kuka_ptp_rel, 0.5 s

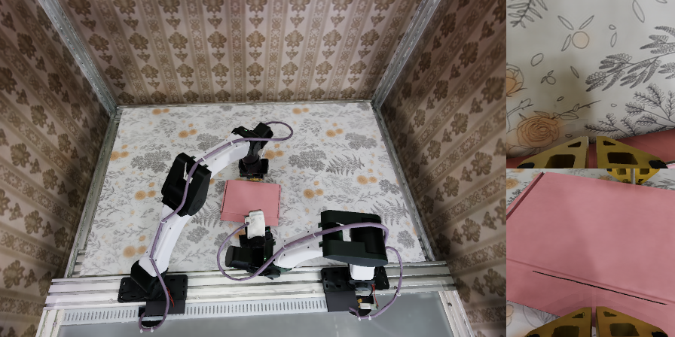R joints 83 105 44 -4 58 61, 182 2 45, 87 11 -48, 13 -99 1, 0. L joints -39 136 113 -60 10 -31, 360 -27 31, -2 -21 -98, -15 -97 21, 0. Camera -146 25 935, 52 -3 -86, -5 -100 1

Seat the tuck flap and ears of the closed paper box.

R: PTP_REL {A1 2.55, A2 4.75, A3 0.00, A4 -0.87, A5 1.21, A6 6.29}
L: PTP_REL {A1 0.50, A2 -1.91, A3 -3.16, A4 0.85, A5 0.03, A6 2.02}
